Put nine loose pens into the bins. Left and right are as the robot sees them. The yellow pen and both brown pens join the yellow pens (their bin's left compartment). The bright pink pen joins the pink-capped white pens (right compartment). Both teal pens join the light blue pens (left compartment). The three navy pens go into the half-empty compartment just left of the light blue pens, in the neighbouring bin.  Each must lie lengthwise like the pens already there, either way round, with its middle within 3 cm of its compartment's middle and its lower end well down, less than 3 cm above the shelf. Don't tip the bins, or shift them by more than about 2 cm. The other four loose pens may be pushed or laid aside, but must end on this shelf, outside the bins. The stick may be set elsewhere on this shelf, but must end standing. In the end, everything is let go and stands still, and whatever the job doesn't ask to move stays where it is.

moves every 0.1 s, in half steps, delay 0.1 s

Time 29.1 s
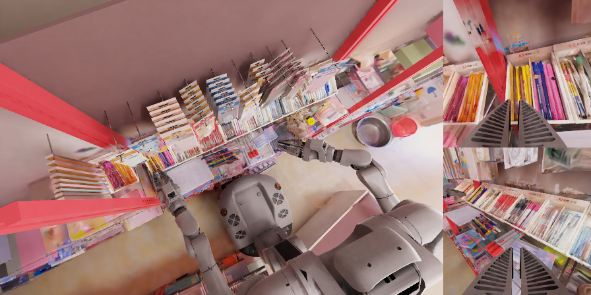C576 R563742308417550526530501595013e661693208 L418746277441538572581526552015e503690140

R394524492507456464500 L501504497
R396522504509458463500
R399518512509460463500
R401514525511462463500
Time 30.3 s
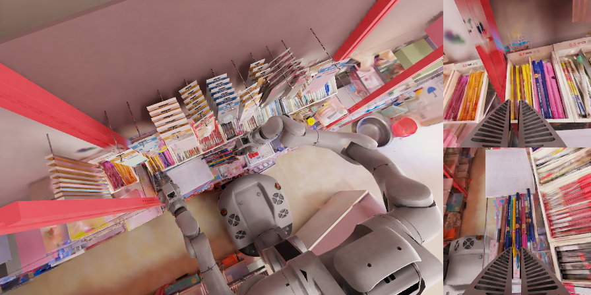C576 R516756303455588486465497594013e628692284 L418746277441538571581526553015e503689140

R499498503
hold
hold
hold
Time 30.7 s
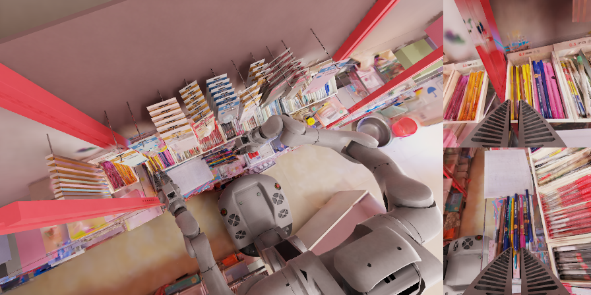C576 R516756303455588486465496594013e628692285 L418746277441538571581526553015e503689140

R487502494
R475506489503500501500
R479504491
R482504497
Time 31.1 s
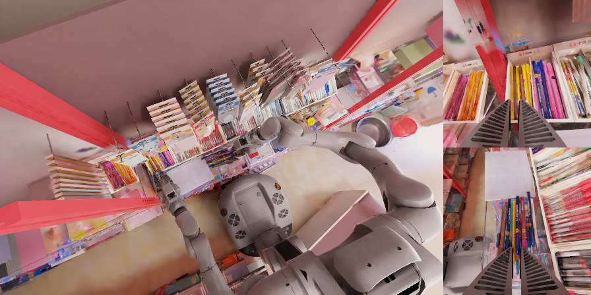C576 R513757301455588487465496593013e626692284 L418746277441538571581526553015e503689140

R480508498e487496505
R482506497e488496507
R488506500
R491510501
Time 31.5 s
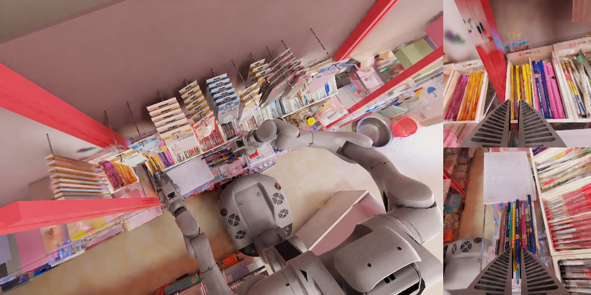C576 R510758301455588487465495594013e624692284 L418746277441538571581526553015e503689140

R494512497
R496508498
R499510498
R501512497
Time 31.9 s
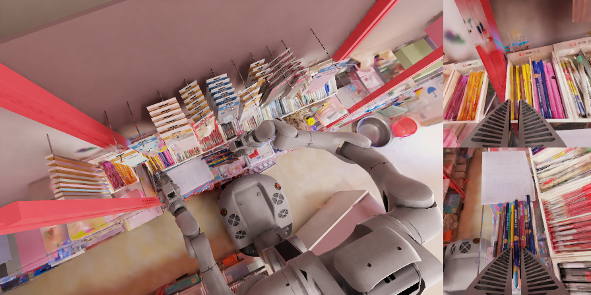C576 R509759301454588488465495594013e623692284 L418746277441538571581526553015e503689140

R501514497
R501514497
R501510497
R501508497
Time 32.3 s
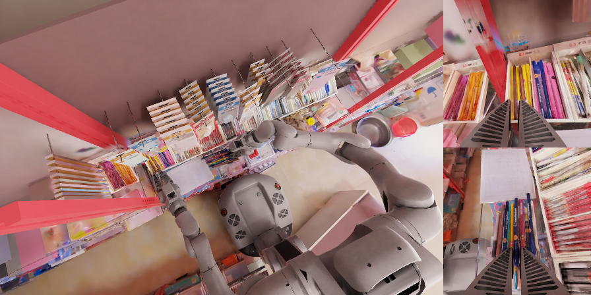C576 R509761301454588487465495594013e623693284 L418746277441538571581526553015e503689140

R501506497
R501506497
R502506496
R502506496
R502504496
R502504496
R503504498
R503504498
R503504498
R503504498
R502504499
R502504499
R503502498
R503502498502500499487
R502502499502500499487
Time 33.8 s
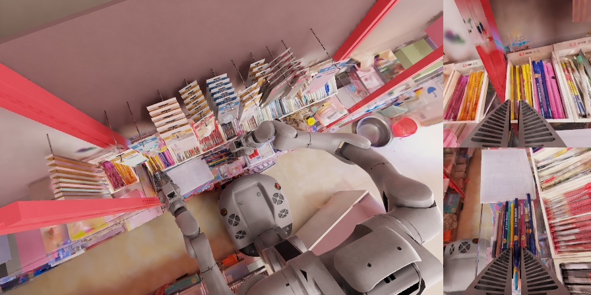C576 R509761300454588488465495593008e623693283 L418746277441538571581526553015e503689140

R501502502500500500493
R503502501500500500493
R503502501500500500493
R503484498496502509493
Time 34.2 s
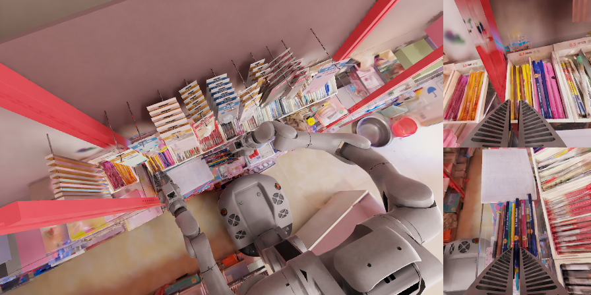C576 R509761300454588488464494593008e625693282 L418746277441538571581526553015e503689140

R505468497492502518493
R533460509496516530493
R564460523498532533493
R592478516497540532493
